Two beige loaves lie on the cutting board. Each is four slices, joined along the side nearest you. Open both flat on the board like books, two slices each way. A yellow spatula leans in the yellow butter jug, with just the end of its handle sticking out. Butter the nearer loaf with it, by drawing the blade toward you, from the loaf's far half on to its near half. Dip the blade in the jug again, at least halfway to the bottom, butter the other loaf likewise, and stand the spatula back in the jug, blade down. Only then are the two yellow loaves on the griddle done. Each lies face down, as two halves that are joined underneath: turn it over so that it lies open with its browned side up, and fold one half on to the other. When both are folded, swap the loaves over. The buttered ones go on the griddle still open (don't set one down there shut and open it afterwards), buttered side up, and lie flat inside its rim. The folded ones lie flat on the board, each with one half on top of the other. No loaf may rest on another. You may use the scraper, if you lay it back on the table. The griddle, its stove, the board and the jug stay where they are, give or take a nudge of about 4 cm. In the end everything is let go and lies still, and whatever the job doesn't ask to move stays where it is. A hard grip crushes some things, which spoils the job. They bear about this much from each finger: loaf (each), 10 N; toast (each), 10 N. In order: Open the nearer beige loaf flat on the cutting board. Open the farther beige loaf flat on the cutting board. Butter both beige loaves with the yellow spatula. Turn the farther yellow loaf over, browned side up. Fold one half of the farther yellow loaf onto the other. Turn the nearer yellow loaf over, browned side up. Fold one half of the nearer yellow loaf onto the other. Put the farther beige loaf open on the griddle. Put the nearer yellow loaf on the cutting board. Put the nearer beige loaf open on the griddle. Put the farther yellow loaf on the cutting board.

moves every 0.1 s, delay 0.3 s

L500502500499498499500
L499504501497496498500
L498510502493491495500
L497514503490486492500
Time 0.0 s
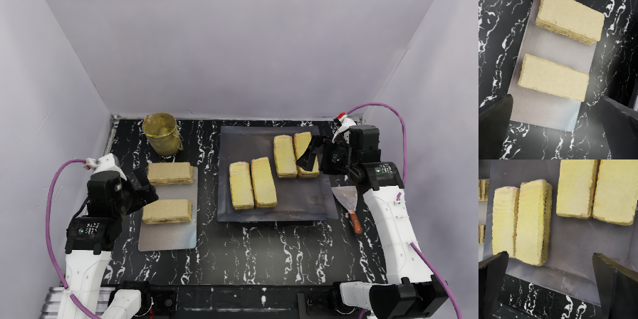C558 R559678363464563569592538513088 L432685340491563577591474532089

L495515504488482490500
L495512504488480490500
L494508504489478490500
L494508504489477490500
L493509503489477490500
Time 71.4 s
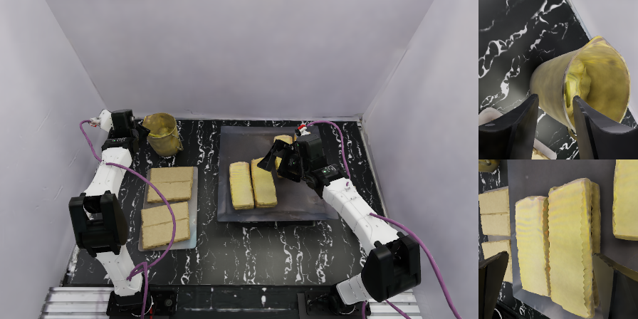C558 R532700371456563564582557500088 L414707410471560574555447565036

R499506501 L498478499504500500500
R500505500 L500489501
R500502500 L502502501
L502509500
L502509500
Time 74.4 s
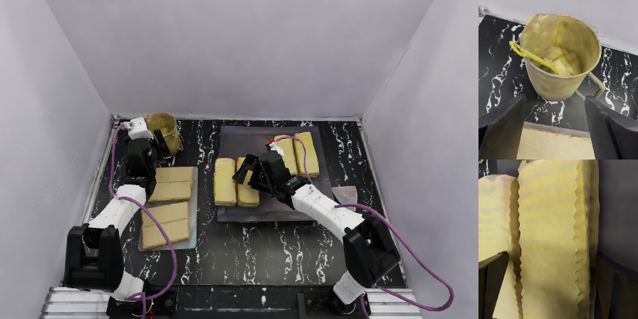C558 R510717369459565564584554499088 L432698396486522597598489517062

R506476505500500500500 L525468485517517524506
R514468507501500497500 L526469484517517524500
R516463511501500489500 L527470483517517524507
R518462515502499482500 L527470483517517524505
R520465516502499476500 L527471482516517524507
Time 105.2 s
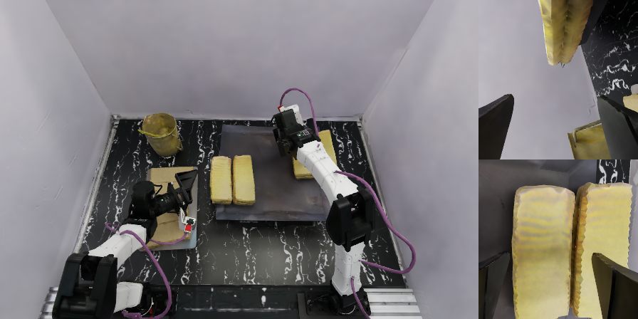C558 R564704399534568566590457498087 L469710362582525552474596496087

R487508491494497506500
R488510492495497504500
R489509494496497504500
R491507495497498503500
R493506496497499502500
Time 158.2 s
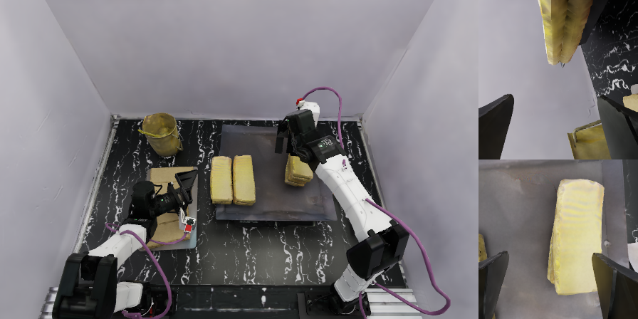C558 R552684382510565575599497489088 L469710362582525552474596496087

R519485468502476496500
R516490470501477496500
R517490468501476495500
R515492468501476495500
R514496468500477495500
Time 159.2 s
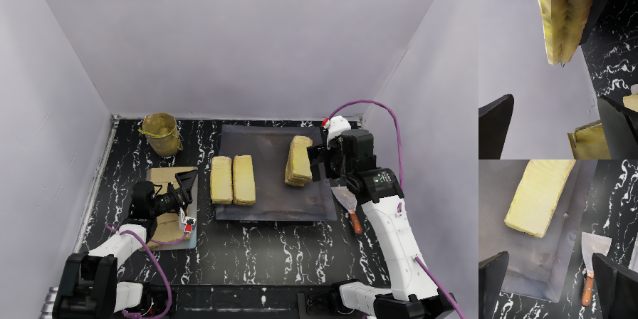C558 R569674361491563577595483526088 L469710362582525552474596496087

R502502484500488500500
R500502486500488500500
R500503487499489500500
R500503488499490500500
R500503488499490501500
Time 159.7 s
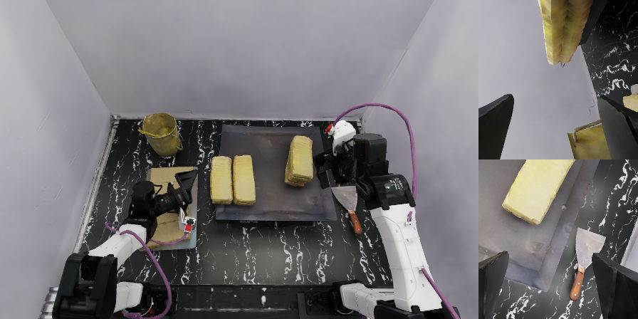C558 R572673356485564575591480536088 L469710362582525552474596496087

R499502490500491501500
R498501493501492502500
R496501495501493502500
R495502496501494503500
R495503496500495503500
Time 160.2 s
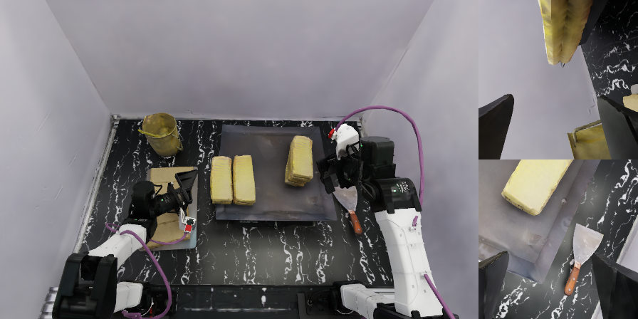C558 R574673353482566573589479540088 L469710362582525552474596496087

R496503496500496503500
R496502497500496502500
R497502499501497502500
R497501500
R498500501
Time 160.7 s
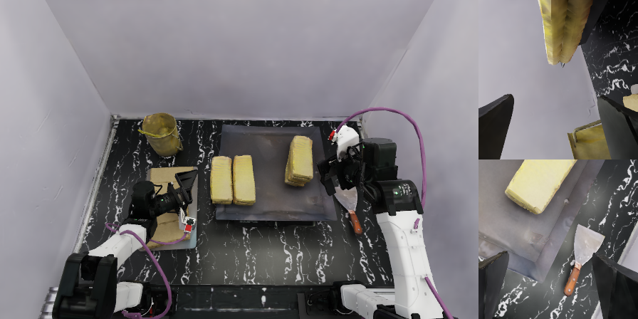C558 R573673352479565573588480543088 L469710362582525552474596496087

R499497503
R500496504
R500497503
R500498502
R500498502
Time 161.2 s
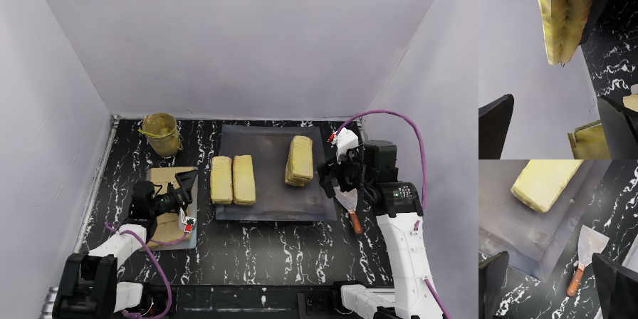C558 R573674351476565572587481545088 L469710362582525552474596496087

R501499501
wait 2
L504501502500501500500
L508503505500502500500
L518508511500505500495
L526509517501507500495
L524502517503506500495
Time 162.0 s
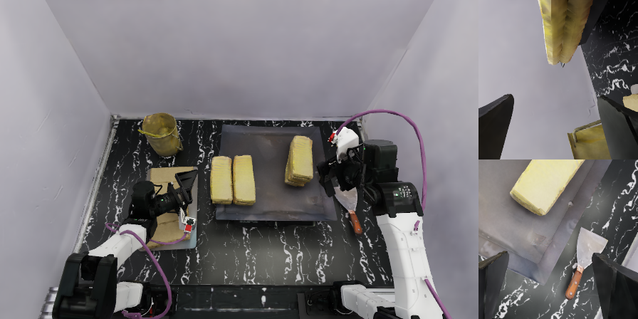C558 R573673352476564573587481545088 L469711362582525552474596495087

L523496516505505499494
L520492514505504499495
L521493514505504499494
L515494512503503499500
L513494510503501499495
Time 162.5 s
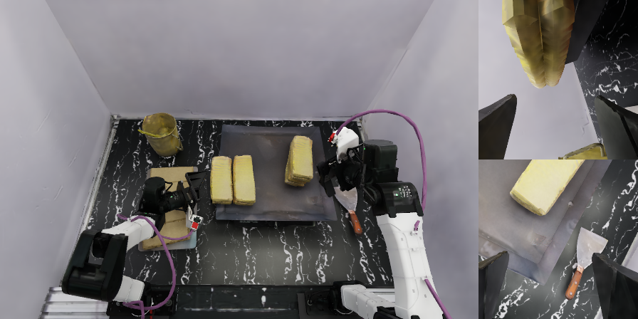C558 R573673352476564573587481545088 L478717365586527544473596494078

L511494509502501499494
L512495508502501499495
L511496508
L510496508
L510495508502500499500
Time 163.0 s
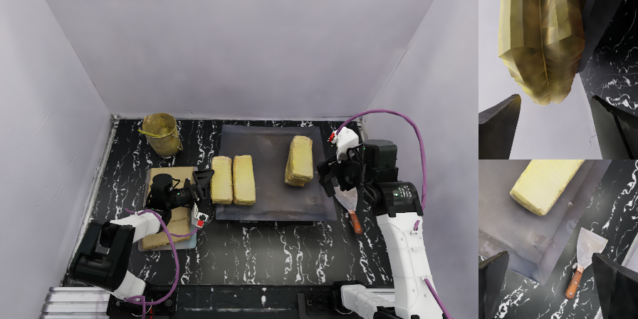C558 R573673352476564573587481545088 L483717367588526541473596496071

L510495509
L507494509502500499495
L504494508501499499495
L503494507501499499494
L502493506501499499494
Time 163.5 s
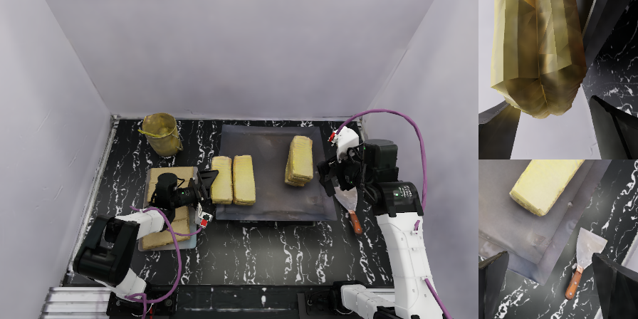C558 R573673352476564573587481545088 L486718368588526539473596497070

L502494506501499499495
L502494505501499499494
L502495505501499499494
L501498503501500500494
L501499502500500500494
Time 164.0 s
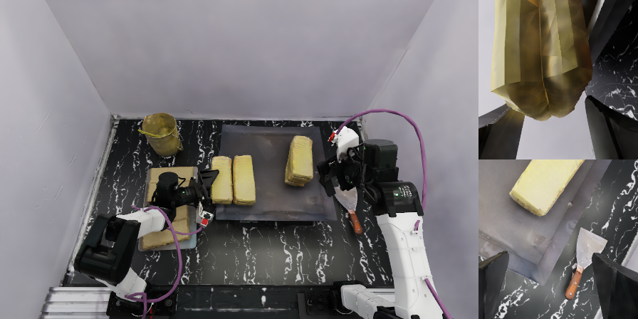C558 R573673352476564573587481545088 L486718368588526540473596497061

L500499501500500500494
L500500500500500500494
L500501499500500500494
L500501499500500500494
L500501499500500500494
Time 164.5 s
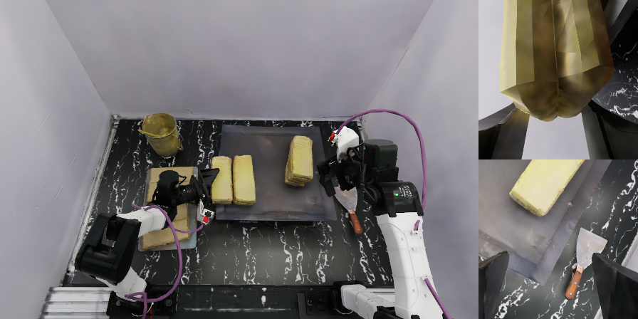C558 R573673352476564573587481545088 L487717370588525540473596498050

L500501499500500500494
L500501499500500500494
L500501499500500500494
L500501499500500500494
L500500499500500500494
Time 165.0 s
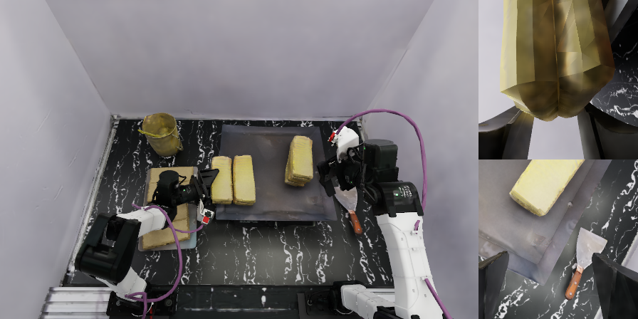C558 R573673352476564573587481545088 L487717370588525540473596498042

L500500499500500500494
L500501499500500500494
L500501499500500500494
L500500499500500500495
L500500499500500500507
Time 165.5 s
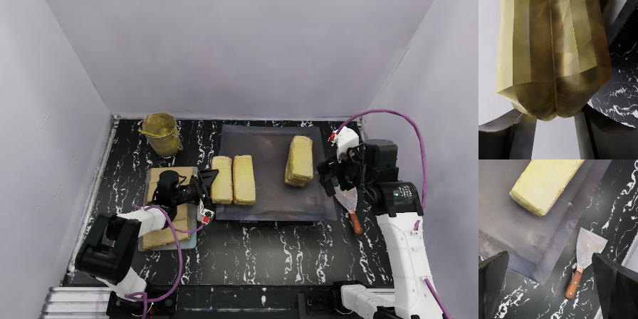C558 R573673352476564573587481545088 L487717370588525540473596498036

hold
hold
hold
hold
L499496499501498502500
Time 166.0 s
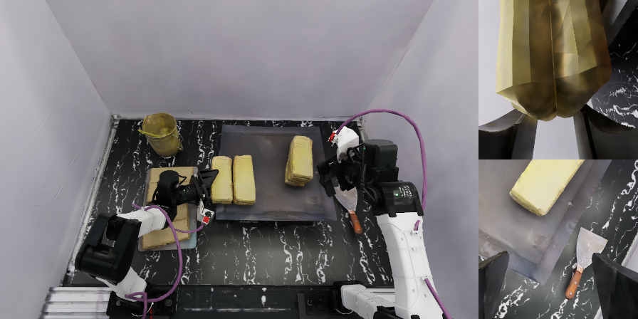C558 R573673352476564573587481545088 L487717370588525541473596498035

L499491499501496503500
L498479498502491506500
L495468498502487509500
L492461495496485511500
L489459495491485511500
L487459496485485510500
L486462495481486509500
L485468490477486509500
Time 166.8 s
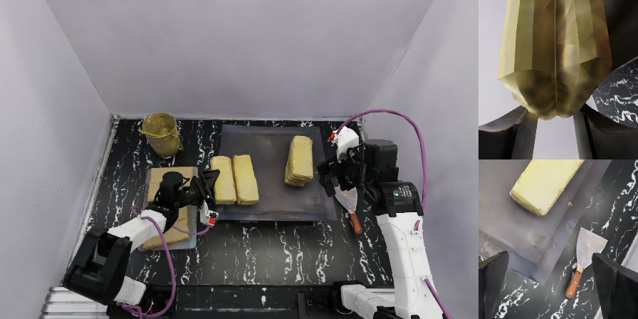C558 R573673352476564573587481545088 L487711367582533547466594493035

L484472485475487510500
L484474481474487510500
L484472479474487509500
L483472478474487509500
L483473478473487509500
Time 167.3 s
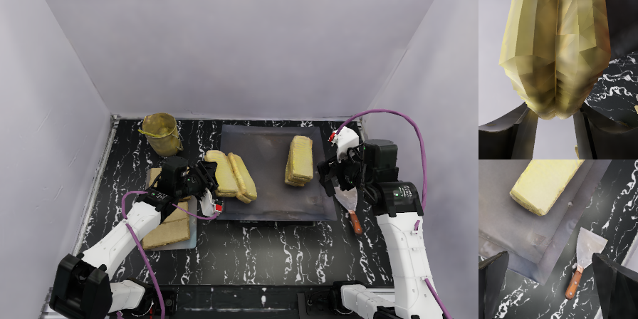C558 R573673352476564573587481545088 L485697365568554548457584466035

L484477478472487509500
L484480476471487510500
L484480474471488510500
L484478473472488509500
L485485476467473499500
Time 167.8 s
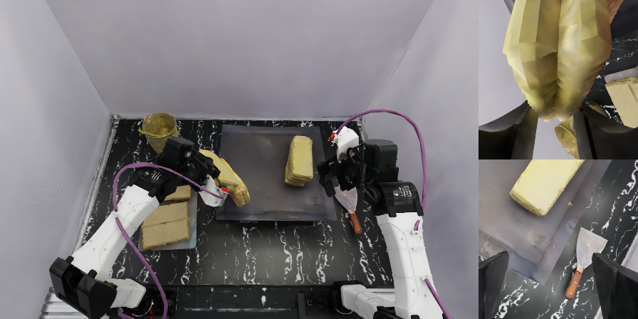C558 R573673352476564573587481545088 L482684360556573539457566439035

L487492479463456490500
L489499481459442483500
L492500485457434479500
L494497488458430476500
L495494490459428475500
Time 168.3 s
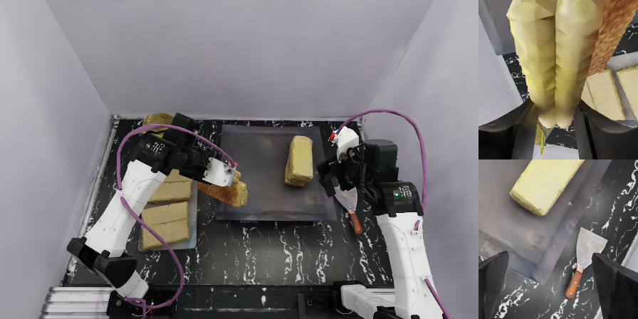C558 R573673352476564573587481545088 L480679355547584527483538409035

L495492491459426474500
L498490491460427473500
L502490491460427472500
L504489492460427472500
L506491494469448475500
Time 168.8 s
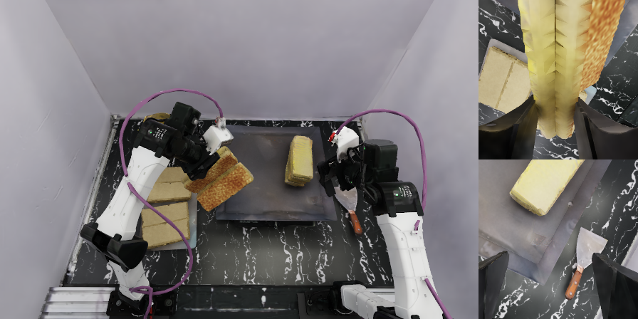C558 R573673352476564573587481545088 L479680355543586526565490424035

L507495496478468479500
L508503498485485479500
L509505502490494476500
L510504506493498471500
L510499508496499468500
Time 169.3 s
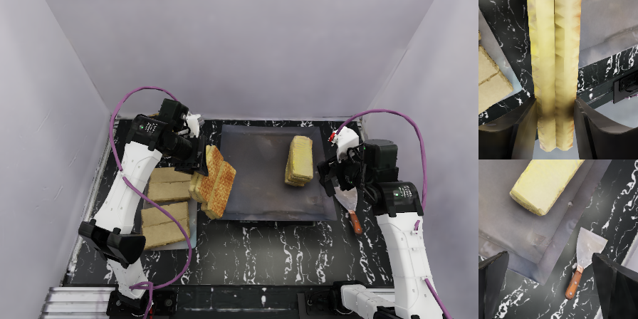C558 R573673352476564573587481545088 L479682355545586523589457485035

L511494509498501466500
L512493508499502466500
L512497510499502467500
L511502511498502467500
L511505509497505469500
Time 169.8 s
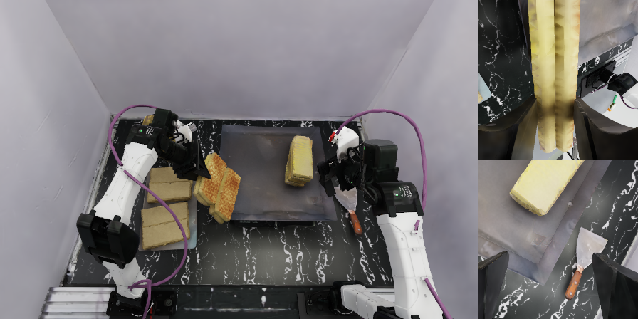C558 R573673352476564573587481545088 L480692358567573514573432498035

L511509508496508470500
L511516506494513472500
L510523502492517472500
L507526498493518475500
L504527496495517478500
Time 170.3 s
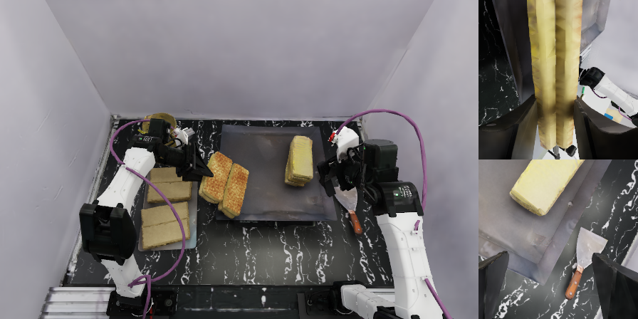C558 R573673352476564573587481545088 L483699362586550508550414502035

L500519494498511481500
L498509493501507483500
L498495493501503484500
L497494494501502487500
L498494493499501489525
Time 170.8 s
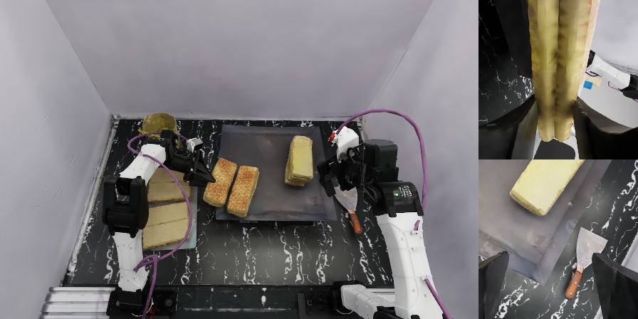C558 R573673352476564573587481545088 L484713364594533491533406503034

L498494494497501490525
L498494494497501492519
L498494495497500493500
L498493496497500494500
L498492496497500494500
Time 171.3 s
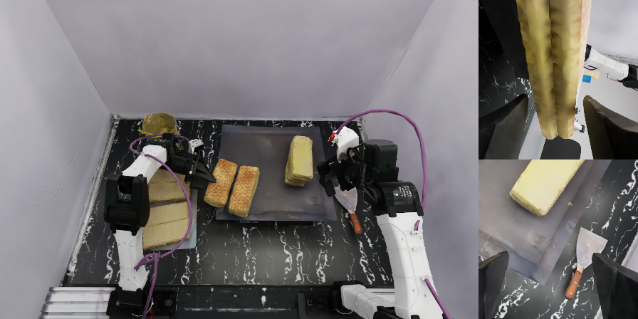C558 R573673352476564573587481545088 L485714363596526490526403499058

L498493496497500495500
L496495498497497496500
L494496499499494498500
L490497500501488500510
L488490502505482501510
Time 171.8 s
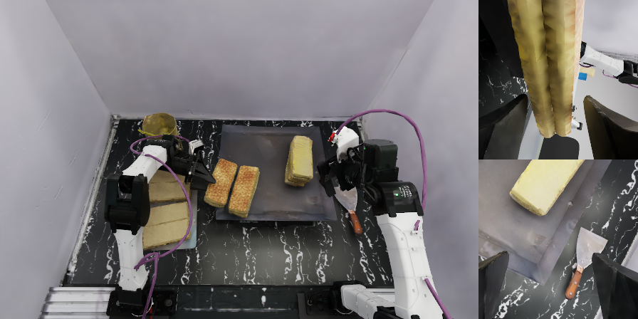C558 R573673352476564573587481545088 L485712362597521489521402500058

L486480507511477502514
L485477515515474504508
L490481522514479504506
L490486524512477505500
L491487525511477505500
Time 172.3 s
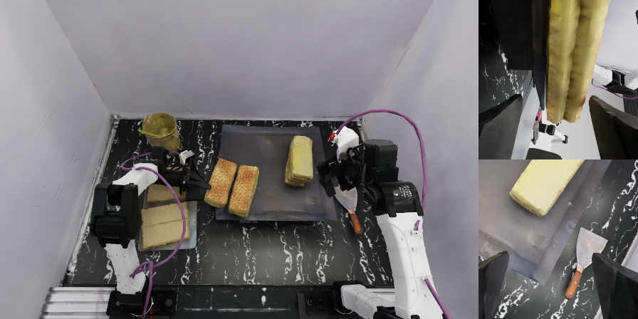C558 R573673352476564573587481545088 L480714356598519504519402509074

L492490520509479504500
L491485521511478504500
L490483523512477504500
L489484520511476504500
L489483519511477504505
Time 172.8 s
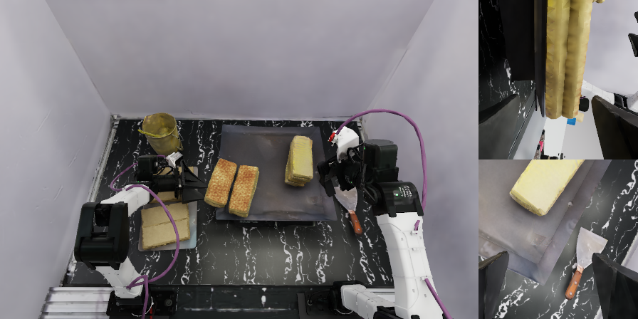C558 R573673352476564573587481545088 L477714357595521522520402508075

L489483520511478503505
L491484519510482502500
L492485518509486502500
L493486517508489502500
L494485515507491502500
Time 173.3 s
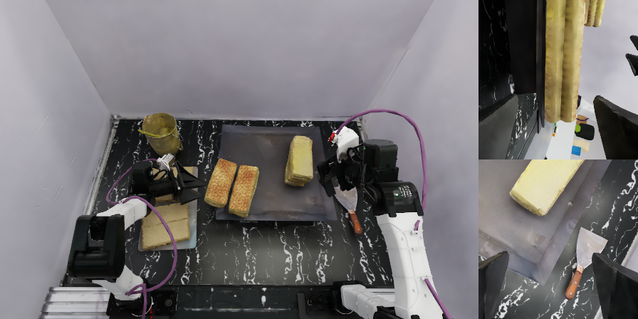C558 R573673352476564573587481545088 L475713358589523540522403506079

L495486514507492501500
L495486513507492501500
L496487511507493501500
L497491508505495501500
L498496505502497501500
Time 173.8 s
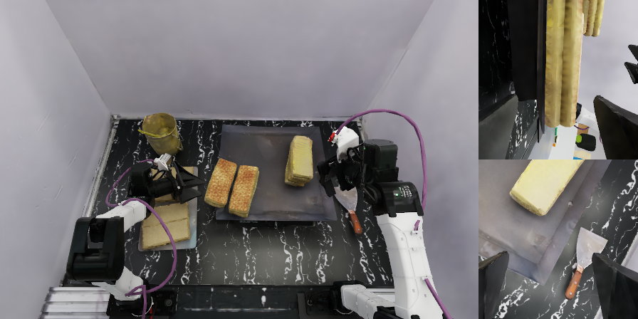C558 R573673352476564573587481545088 L474712360586523545522403506079

L499501502
L500503500
L500502499
L500502499
L501502499
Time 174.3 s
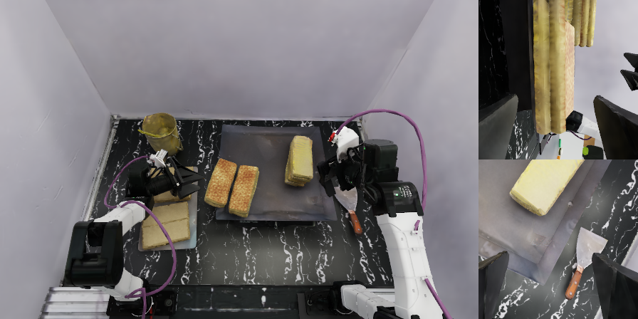C558 R573673352476564573587481545088 L473709363583521551523403501079

L501502498
L501502499
L501502499
L501502499
hold
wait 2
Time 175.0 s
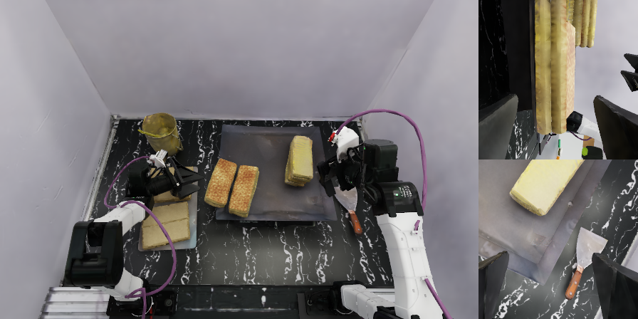C558 R573673352476564573587481545088 L473709363583521551523403502079

L503502501501498500500
L505503502502496499500
L511507505503490499500
L515510508504485498500
L521509510504486498495
L519504513505488498495
L515500515505489498495
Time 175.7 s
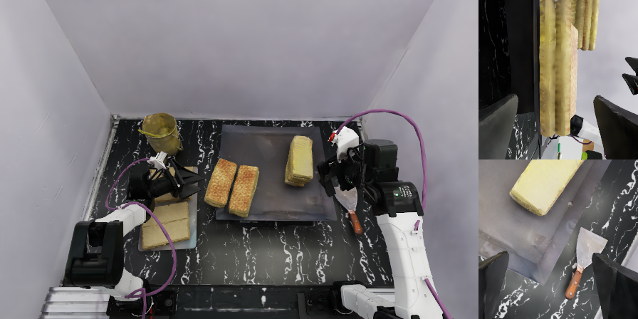C558 R573673352476564573587481545088 L474711363581521554523403503079

L508498512504491498500
L507499509503493499495
L507500507502495499495
L508502506501496499494
L510503505501497499500
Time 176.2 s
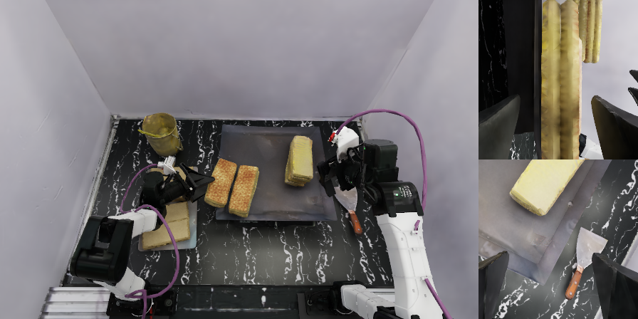C558 R573673352476564573587481545088 L481713364576519562523403502073

L507502505501497499500
L507500505502497499500
L506499505502498499500
L505498504502498499495
L504498504501498499495
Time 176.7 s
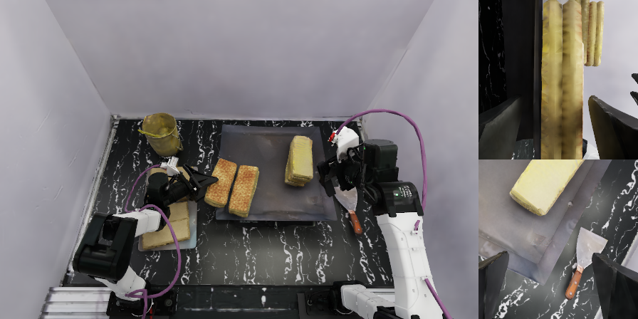C558 R573673352476564573587481545088 L484715365575520563523403503068

L503497505502498499494
L502497504502498499494
L502497504502498498495
L502497504502498498494
L502498504501498499494
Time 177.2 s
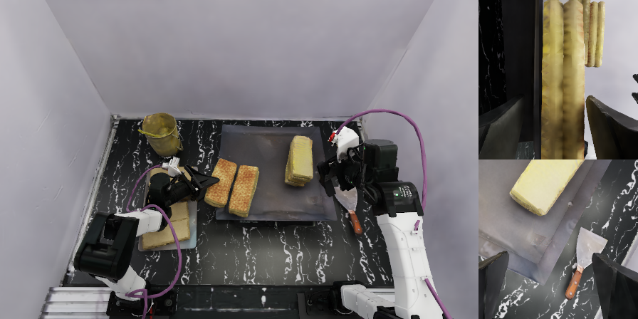C558 R573673352476564573587481545088 L485715365575520563523403503061

L501498502501499499494
L500499501501499500494
L500499501501500500494
L500500500500500500494
L500501500499500500494
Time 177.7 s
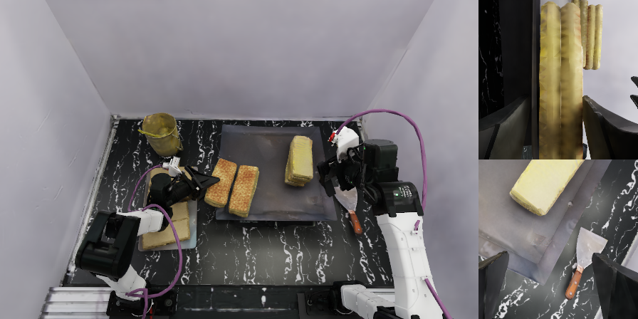C558 R573673352476564573587481545088 L486714366574518565522402502052

L500501500499500500494
L500501500499500500494
L500501500499500500494
L500501500499500500494
L500501500500500500494
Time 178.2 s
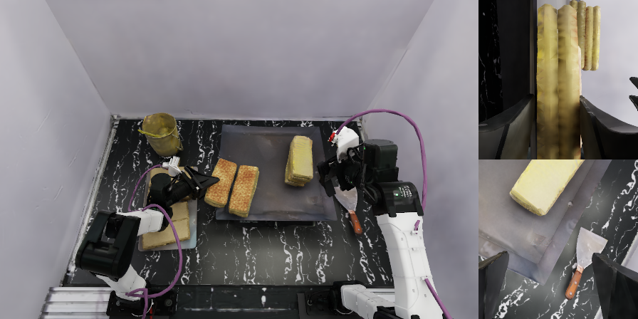C558 R573673352477564573587481545088 L485714366574517565522402502042

L500502499499500501494
L500502499499500501494
L500502500499500501494
L500502499499500501494
L500502500499500501495
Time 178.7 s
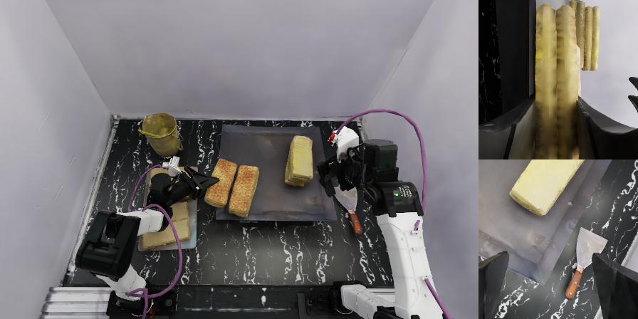C558 R573673352477564573587481545088 L486714366574517565521402502036

L500502500500500501507
hold
hold
hold
hold
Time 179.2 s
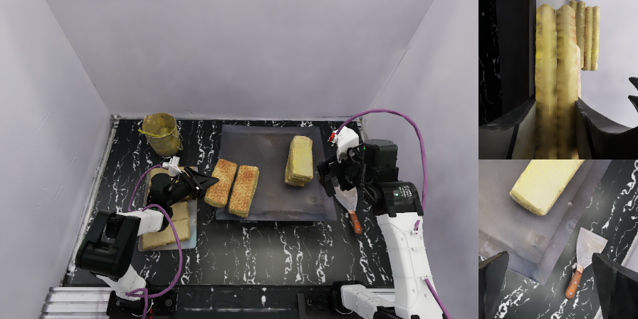C558 R573673352477564573587481545088 L486714366574517565521402502034

L501496500500500503500
L502491499500499506500
L505479499501498514500
L507468499502496520500
L515465499504494524500
L521467499506492525500
L519476501508491525500
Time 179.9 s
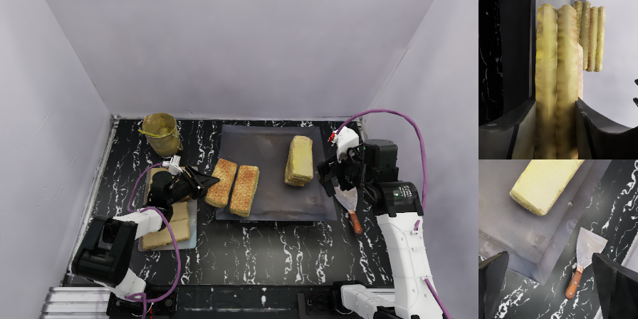C558 R573673352477564573587481545088 L487712366570526566532405504034

L513485503508490525500
L500491505508490526500
L494491506508491527500
L493485508509493527500
L492487508509493528500
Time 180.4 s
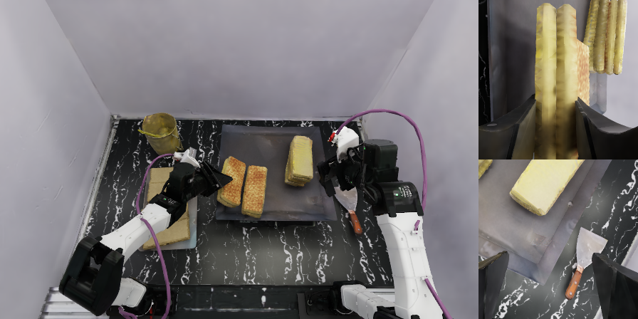C558 R573673352477564573587481545088 L496707363558542570558419502034

L491489508509494529500
L492492508508494529500
L494494509507495530500
L496495509506495531500
L497497509505495532500
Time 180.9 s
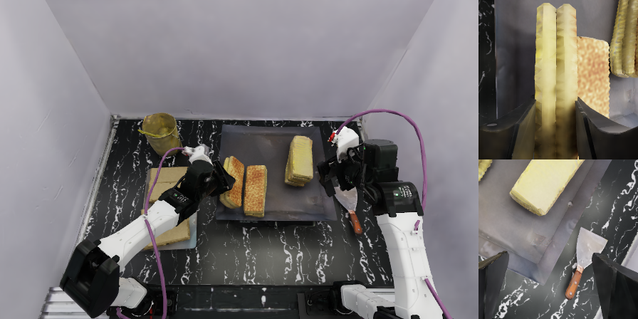C558 R573673352477564573587481545088 L498704363538554575583444498034

L497498508504495533500
L497500507503495533500
L497501506502495533500
L497503505501495533500
L497504505501495533500
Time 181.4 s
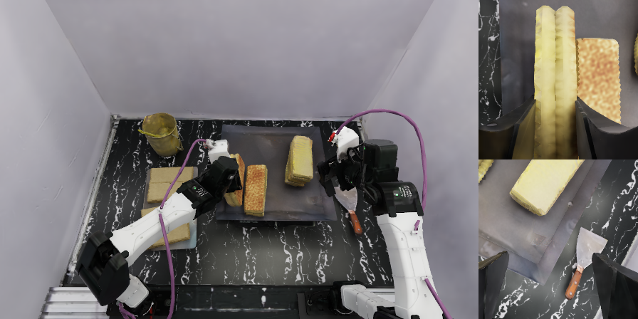C558 R573673352477564573587481545088 L502701363519559579597476494034

L498505505501495533500
L498506504501495533500
L498507504501495533500
L499508504501495533500
L499509504501495532500
